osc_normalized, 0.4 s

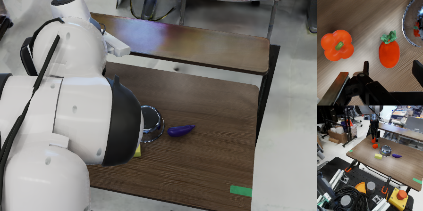R 644 157 81, -11 -18 -98, -54 -82 21, 68. Camera 87 -146 975, 54 13 -83, 24 -97 0

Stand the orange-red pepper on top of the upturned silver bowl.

[0.354, 0.234, 0.194, 0.260, -0.188, -0.166, -0.53]
